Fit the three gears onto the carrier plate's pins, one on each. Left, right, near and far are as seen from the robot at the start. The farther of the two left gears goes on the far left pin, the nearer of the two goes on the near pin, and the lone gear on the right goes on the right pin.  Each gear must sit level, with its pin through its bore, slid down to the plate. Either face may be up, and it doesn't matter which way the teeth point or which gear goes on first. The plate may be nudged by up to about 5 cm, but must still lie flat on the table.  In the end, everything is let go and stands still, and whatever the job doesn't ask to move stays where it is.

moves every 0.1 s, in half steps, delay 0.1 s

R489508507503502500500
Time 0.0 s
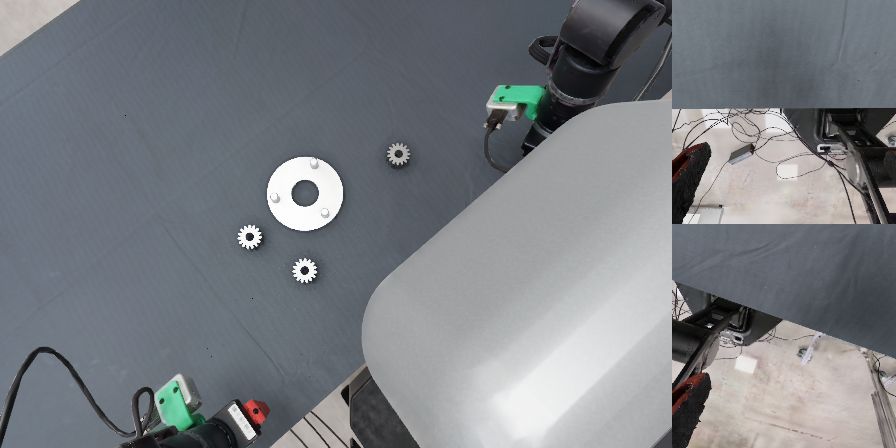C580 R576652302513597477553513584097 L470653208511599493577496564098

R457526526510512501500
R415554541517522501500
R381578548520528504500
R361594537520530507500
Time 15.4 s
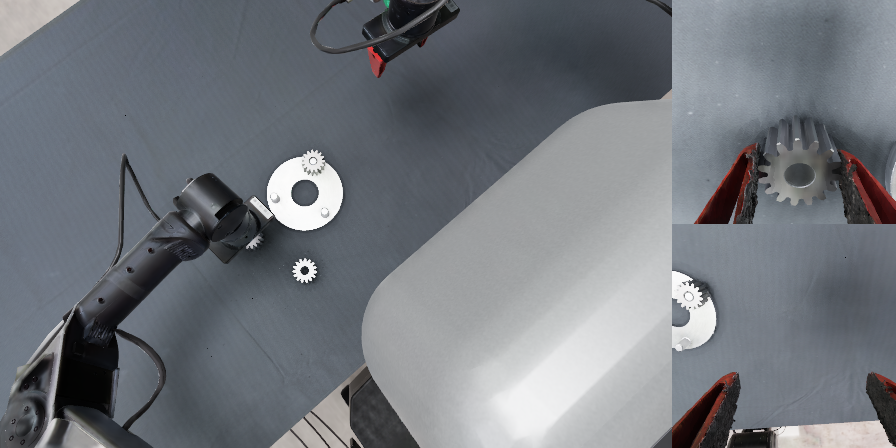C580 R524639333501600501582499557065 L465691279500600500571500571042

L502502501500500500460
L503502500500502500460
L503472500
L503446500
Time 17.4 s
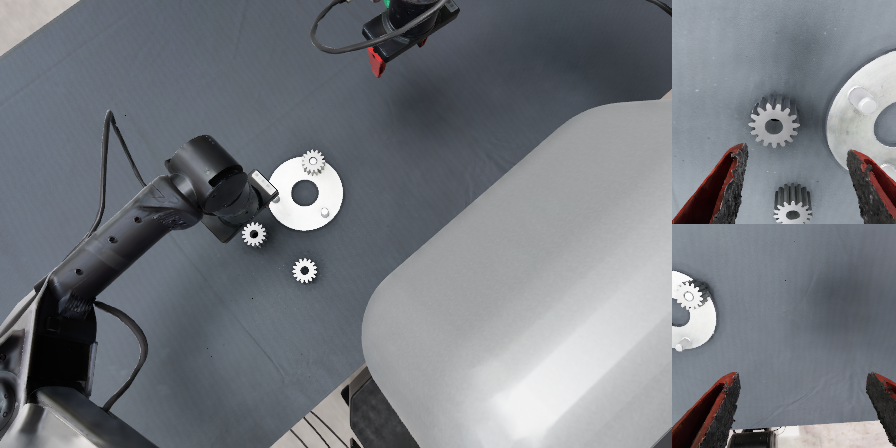C580 R524639333501600501582499557065 L469674284501600500571499570060

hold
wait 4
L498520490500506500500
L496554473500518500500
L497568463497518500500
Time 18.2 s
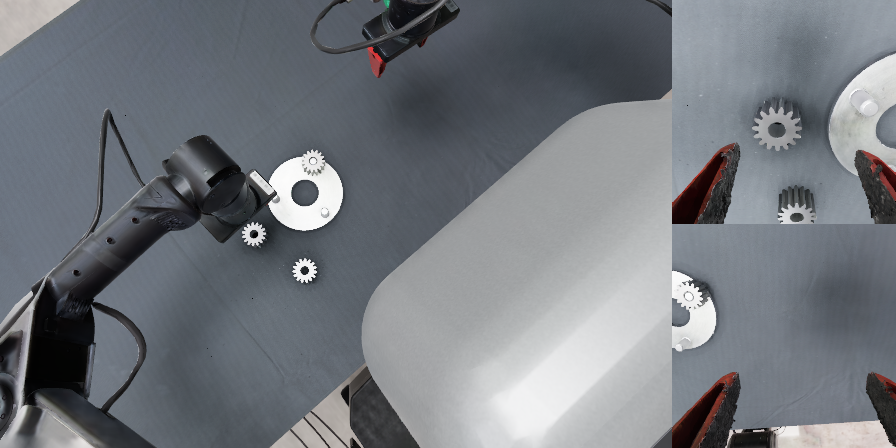C580 R524639333501600501582499557065 L468674284500600501572499569065

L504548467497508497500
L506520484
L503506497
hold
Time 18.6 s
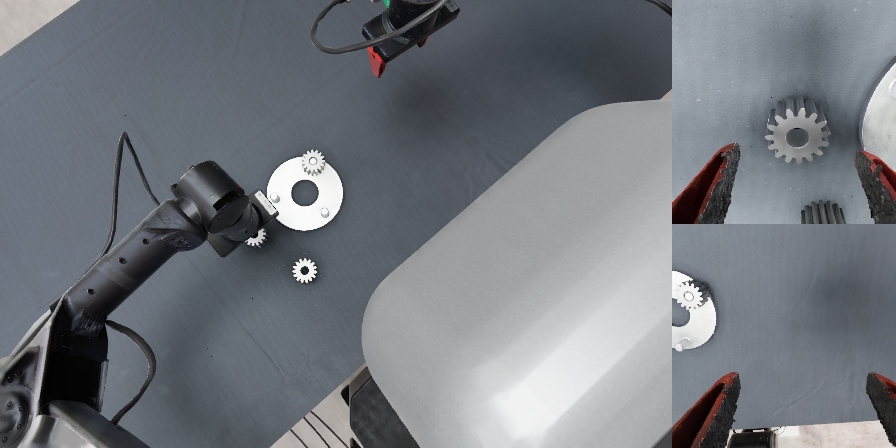C580 R524639333501600501582499557065 L467683279500600500578500563065

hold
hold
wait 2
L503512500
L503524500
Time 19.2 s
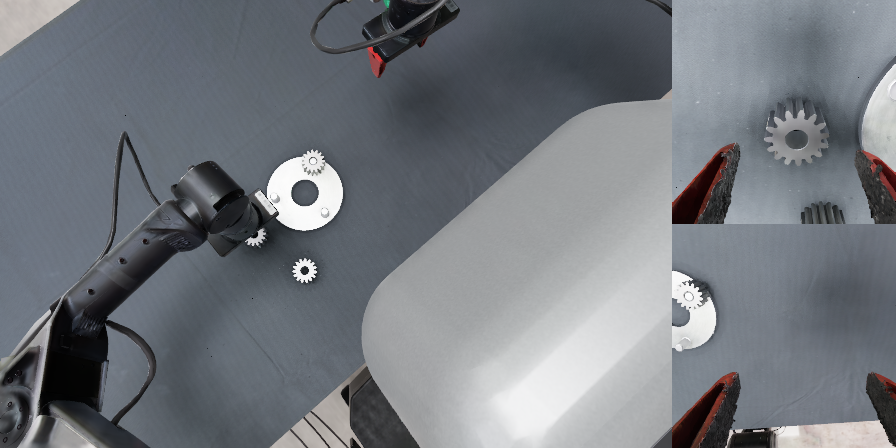C580 R524639333501600501582499557065 L467683280500600501578500563065

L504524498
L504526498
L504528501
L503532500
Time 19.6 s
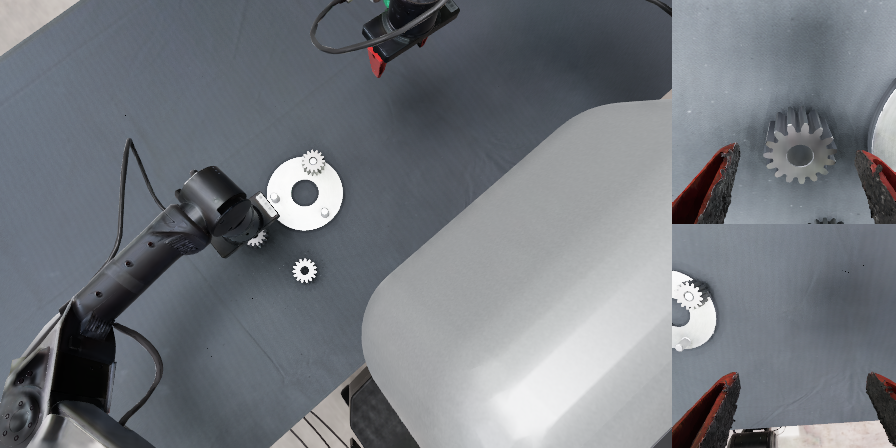C580 R524639333501600501582499557065 L467687280500600501578500563065

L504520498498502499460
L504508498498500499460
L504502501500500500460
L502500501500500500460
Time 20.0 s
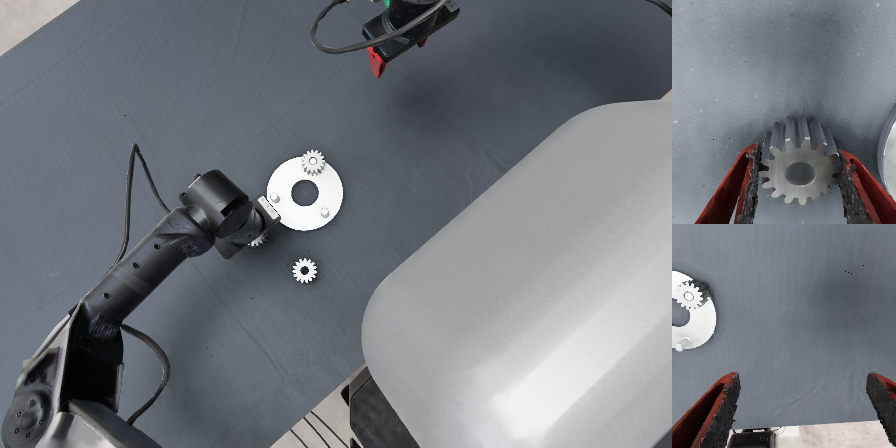C580 R524639333501600501582499557065 L467690280500600501578500562042

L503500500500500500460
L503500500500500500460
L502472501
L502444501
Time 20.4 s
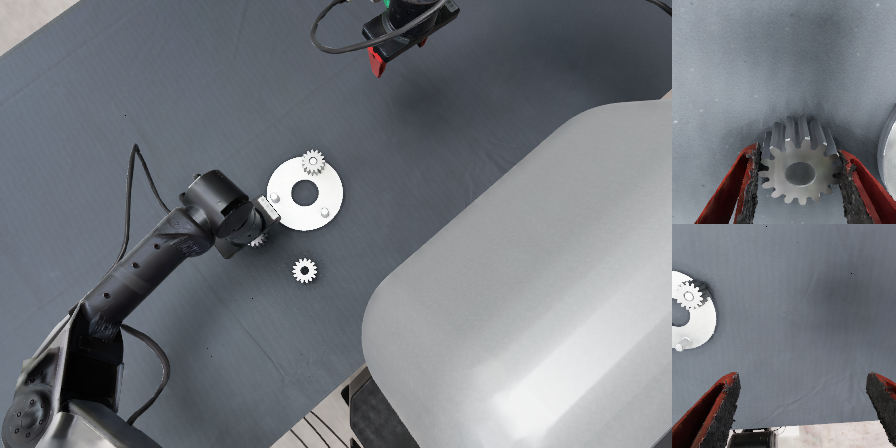C580 R524639333501600501582499557065 L467690279500600500578500563042

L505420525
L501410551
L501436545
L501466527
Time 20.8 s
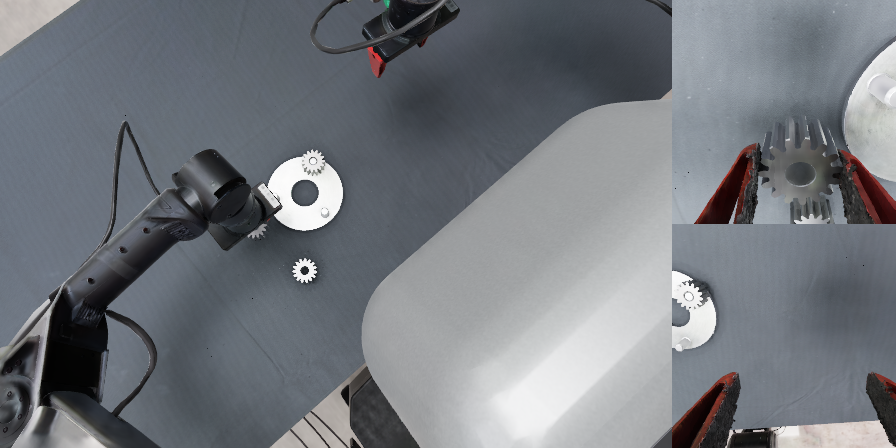C580 R524639333501600501582499557065 L469680281502600499578499563042

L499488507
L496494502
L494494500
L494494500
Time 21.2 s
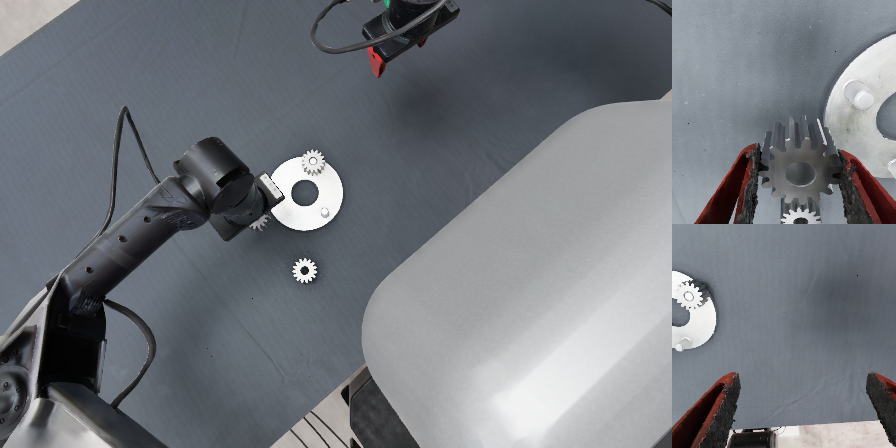C580 R524639333501600501582499557065 L470677285501600501579499562042

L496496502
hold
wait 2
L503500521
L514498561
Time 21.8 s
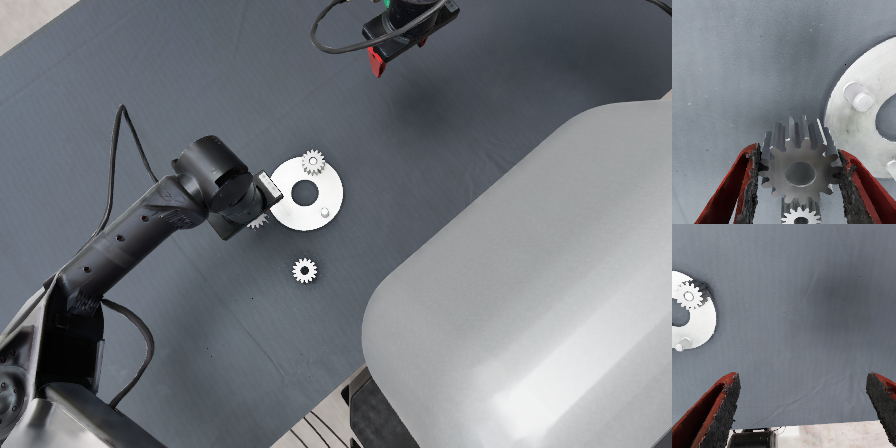C580 R524639333501600501582499557065 L470676285500600501579499562042

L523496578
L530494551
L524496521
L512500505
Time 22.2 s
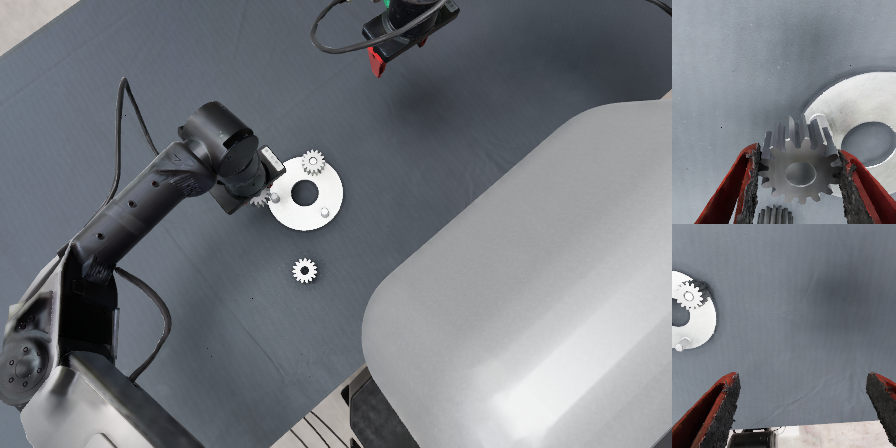C580 R524639333501600501582499557065 L471676295500600500578500563042

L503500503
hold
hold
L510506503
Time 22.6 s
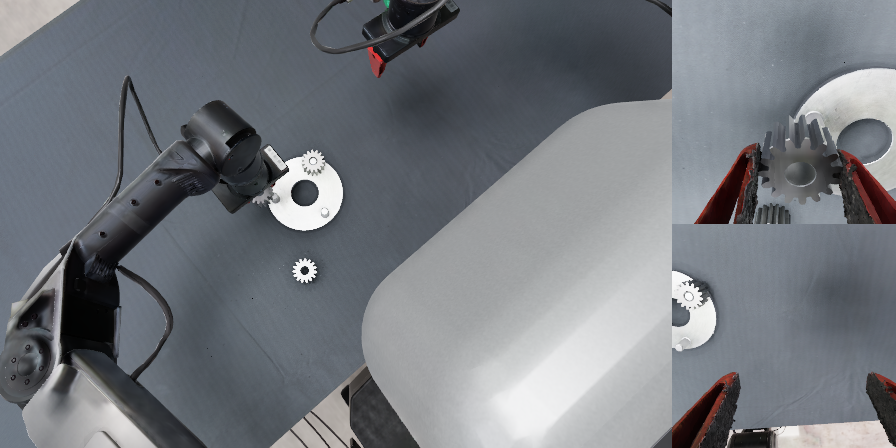C580 R524639333501600501582499557065 L471676295500600500578500563042

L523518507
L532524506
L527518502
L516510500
